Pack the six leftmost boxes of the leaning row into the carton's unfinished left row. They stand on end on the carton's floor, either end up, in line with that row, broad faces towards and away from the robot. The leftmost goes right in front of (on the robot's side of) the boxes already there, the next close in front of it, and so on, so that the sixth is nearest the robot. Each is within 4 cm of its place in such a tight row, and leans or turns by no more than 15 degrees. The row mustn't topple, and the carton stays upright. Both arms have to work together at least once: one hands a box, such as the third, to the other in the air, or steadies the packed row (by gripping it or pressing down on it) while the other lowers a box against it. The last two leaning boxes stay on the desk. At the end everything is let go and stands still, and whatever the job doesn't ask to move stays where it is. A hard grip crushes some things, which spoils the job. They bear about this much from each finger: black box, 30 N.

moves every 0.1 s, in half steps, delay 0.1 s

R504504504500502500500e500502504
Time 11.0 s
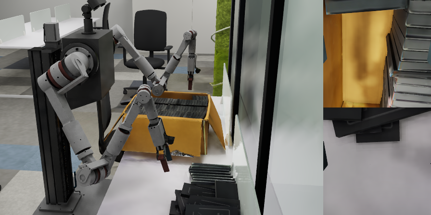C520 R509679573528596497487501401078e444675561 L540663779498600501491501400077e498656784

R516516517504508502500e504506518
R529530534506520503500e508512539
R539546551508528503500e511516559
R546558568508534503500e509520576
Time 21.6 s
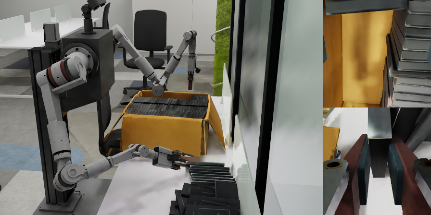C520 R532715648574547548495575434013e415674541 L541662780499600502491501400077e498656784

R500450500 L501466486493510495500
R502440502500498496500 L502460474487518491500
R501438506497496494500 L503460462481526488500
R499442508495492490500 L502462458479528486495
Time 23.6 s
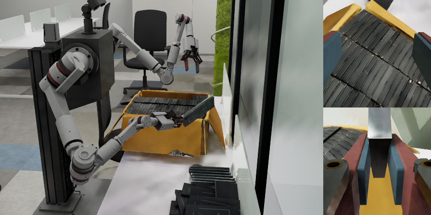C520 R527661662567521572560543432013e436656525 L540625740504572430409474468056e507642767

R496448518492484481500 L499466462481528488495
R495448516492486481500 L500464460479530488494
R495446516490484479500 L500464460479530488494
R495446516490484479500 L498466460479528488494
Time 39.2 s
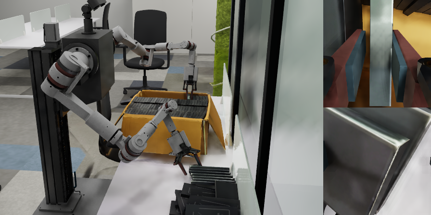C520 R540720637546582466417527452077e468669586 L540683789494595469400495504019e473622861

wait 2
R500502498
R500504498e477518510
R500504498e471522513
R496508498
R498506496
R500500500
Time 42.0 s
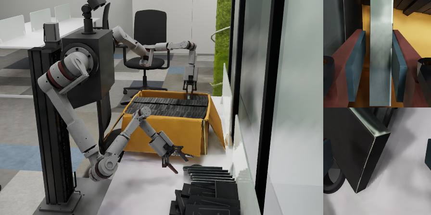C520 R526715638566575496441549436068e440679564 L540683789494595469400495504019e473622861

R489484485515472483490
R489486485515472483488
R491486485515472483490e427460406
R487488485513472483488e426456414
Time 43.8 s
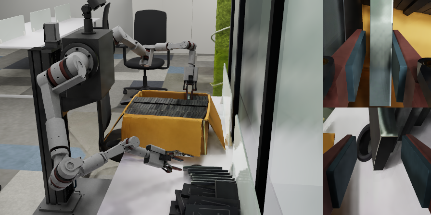C520 R525712637576549542490573433035e416665529 L540683789494595469400495504019e473622861

R519518512502496498495
R519516514
R515512511500498498500
R507504505500498498494
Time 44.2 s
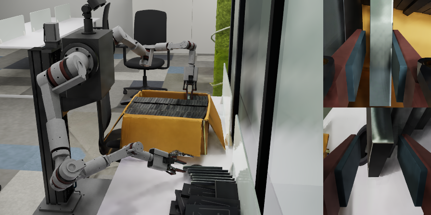C520 R528715640576548544492575434031e416667532 L540683789494595469400495504019e473622861

R502502500500500500494e491506507
R500500500500500500488e491506507
R498500500500500500488
R500500500500500500488
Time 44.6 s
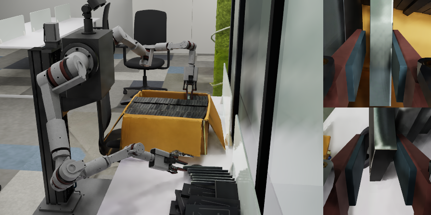C520 R529715640576547544493574433017e416668533 L540683789494595469400495504019e473622861

R500500500500500500491
R500500500500500500492
R500500500500500500494
R500502500500500500495
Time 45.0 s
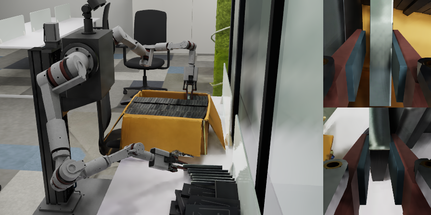C520 R529714640576547545493575434013e416668533 L540683789494595469400495504019e473622861

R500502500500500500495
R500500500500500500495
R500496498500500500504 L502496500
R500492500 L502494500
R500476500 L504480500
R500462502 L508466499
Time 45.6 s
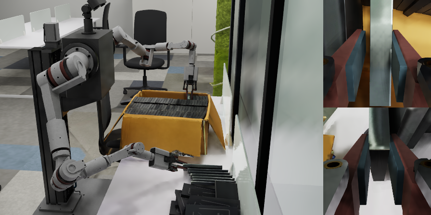C520 R528713640576548545493574433013e417667532 L540682789494595469400495504019e474621861

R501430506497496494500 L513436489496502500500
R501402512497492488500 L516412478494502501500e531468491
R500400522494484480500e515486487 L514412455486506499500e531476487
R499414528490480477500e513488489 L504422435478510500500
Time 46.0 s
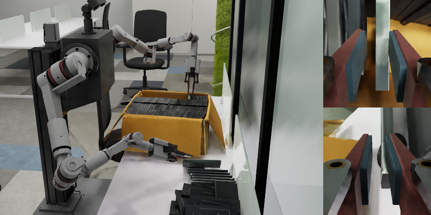C520 R528697643576543548503572430007e420664529 L542665784493593463400495506019e479617859

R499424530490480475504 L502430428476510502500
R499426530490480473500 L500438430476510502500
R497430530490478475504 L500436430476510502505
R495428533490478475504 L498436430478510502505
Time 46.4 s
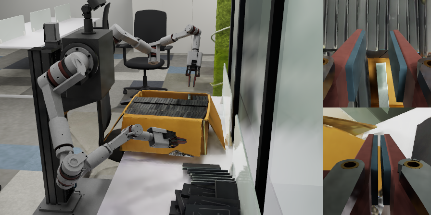C520 R527683648576534556524564427002e423661526 L541654770488586450401494514019e484617855

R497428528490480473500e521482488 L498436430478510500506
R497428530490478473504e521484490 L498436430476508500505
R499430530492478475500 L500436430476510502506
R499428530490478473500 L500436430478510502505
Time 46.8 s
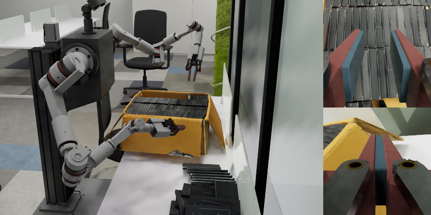C520 R526668655571525565548551429000e430656523 L540641756482576437403496522022e490619849

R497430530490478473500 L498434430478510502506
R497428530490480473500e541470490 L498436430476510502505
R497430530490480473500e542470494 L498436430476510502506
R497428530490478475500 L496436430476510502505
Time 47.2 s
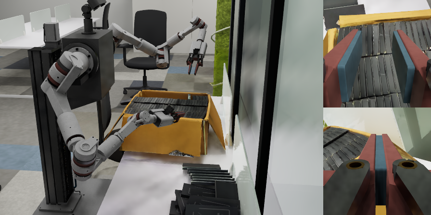C520 R525654661564517575567533434000e440648520 L540627741476564427405498530026e497620841

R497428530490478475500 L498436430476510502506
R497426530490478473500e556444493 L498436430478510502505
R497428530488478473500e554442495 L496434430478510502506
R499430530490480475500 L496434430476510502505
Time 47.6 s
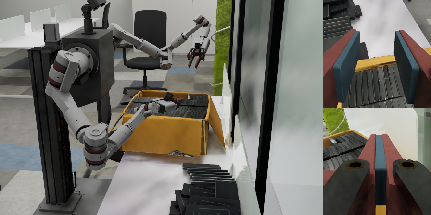C520 R524640668554512583582513445000e451637518 L539614727469551419407502536029e504621831

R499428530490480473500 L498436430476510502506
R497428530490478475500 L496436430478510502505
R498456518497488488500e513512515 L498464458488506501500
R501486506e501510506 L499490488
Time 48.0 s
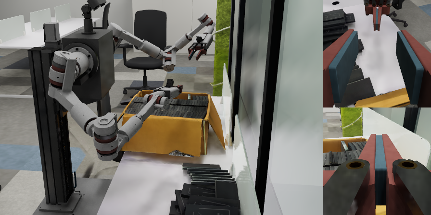C520 R523624674543510590590493458000e459631519 L538600712463536414410507542032e509622821

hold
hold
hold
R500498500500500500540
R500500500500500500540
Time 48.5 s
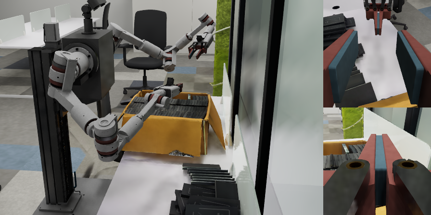C520 R523625674543510590590493458004e459631520 L539600712463536414410507542032e510622819

R500500500500500500533
R500500500500500500515
hold
hold
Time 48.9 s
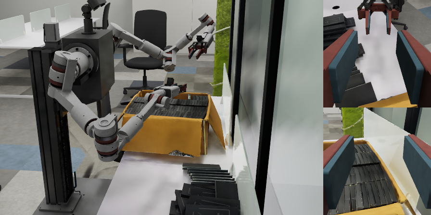C520 R523625674543510590590493458040e459632520 L539600712463536414410507542032e510622819

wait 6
R498498504e500504502
R497498514502498502500e503518514
R496496526506498501500e504540528
R497492536508498503500e504562544
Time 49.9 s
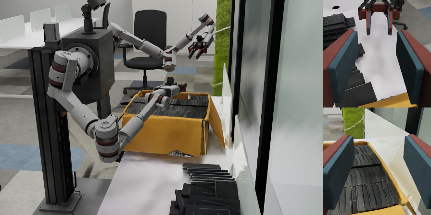C520 R523625676542509590591494458041e460635522 L539600712463536414410507542032e510622819

R498488542512498505500e499580560
R504482544517500507500e489598575
R513484537519504512500e474612591
R528486524524510518500e455620604
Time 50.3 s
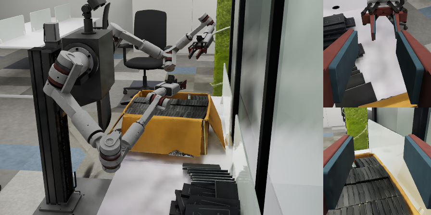C520 R524621685542501591590504458041e456655539 L539600712463536414410507542032e510622819

R541496506526514522500e432622617
R555514483529518528500e409616627
R567542458529524536500e388606637
R571580435528528544500e368590642
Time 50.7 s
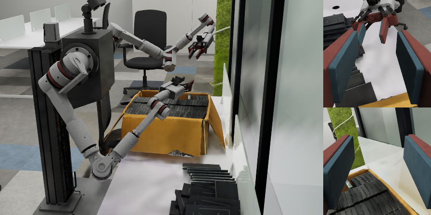C520 R534623683553494585583525450041e443675560 L539600712463536414410507542032e510622819

R563620416527530550500e356568643
R546660404525530554500e348546642
R517692398523530556500e346522636
R485716401521530558500e351500628
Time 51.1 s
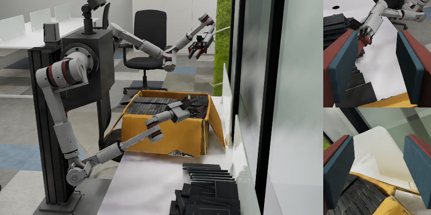C520 R546656662572506569550564442041e410688592 L539600712463536414410507542032e510622819

R452722412519528557500e364484615
R425714426517524555500e381472603
R410692442516520549500e401466587
R410654456514516539500e424466569
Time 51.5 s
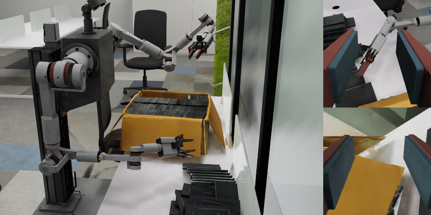C520 R533700646577528557511583446041e386685613 L539600712463536414410507542032e510622819

R423614473509510529500e446472549
R453564486506506518500e470482529
R481524494503504506500e487492511
R496504498
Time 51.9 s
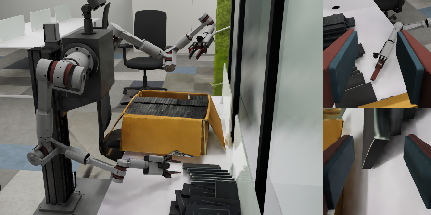C520 R522716642575536555496586449041e377680621 L539600712463536414410507542032e510622819

hold
hold
hold
R509504509
R516506517
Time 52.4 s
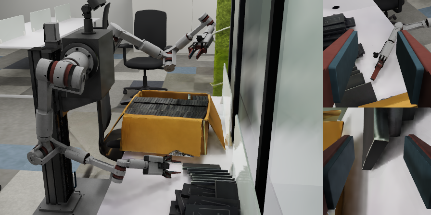C520 R522716642576536554496586449041e377680621 L539600712463536414410507542032e510622819

R516506521498498502500e510510479
R518506522e511512471
R518506522
R518506520
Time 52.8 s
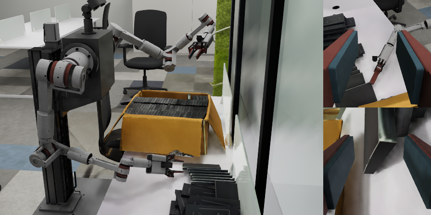C520 R526718647575537555495585448041e379682619 L539600712463536414410507542032e510622819

R518506518
R509502511500498498494e506506481
R502500504500498500494e500506478
R498502500500500500488
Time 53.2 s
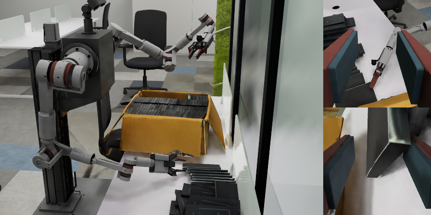C520 R528718650575537555496586449036e381682618 L539600712463536414410507542032e510622819

R500500500500500500488
R500500502500500500488
R500500500500500500488
R500502500500500500488
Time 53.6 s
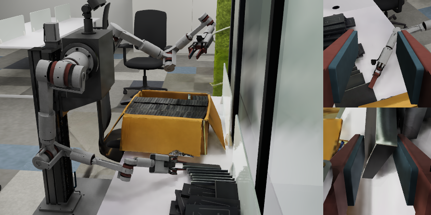C520 R528718649575537555496586448020e381683617 L539600712463536414410507542032e510622819

R500500500500500500489
R500500500500500500491
R500500500500500500492
R500500500500500500493
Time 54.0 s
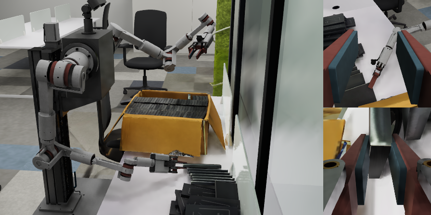C520 R529717650575536556496586449015e381683617 L539600712463536414410507542032e510622819

R500500498500500500495
R500500500500500500495
R500498498500500500504
R500492496
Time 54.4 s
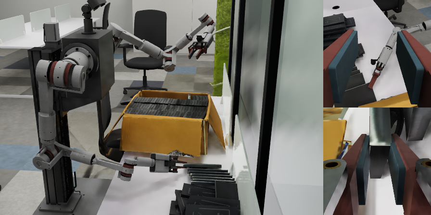C520 R529717650575536556496586449014e381683617 L539600712463536414410507542032e510622819

R499478492
R499466488e496504474
R498432482497498494500e495506462
R496404482493492489500
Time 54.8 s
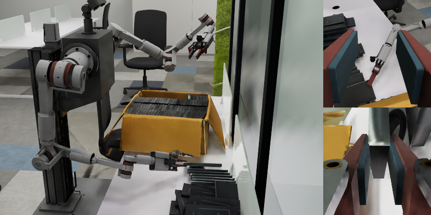C520 R528712647575537555496586448013e381683615 L539600712463536414410507542032e510622819

R496402498488488481500
R497412514486484473500
R496422524485482471500
R496426526486482473500
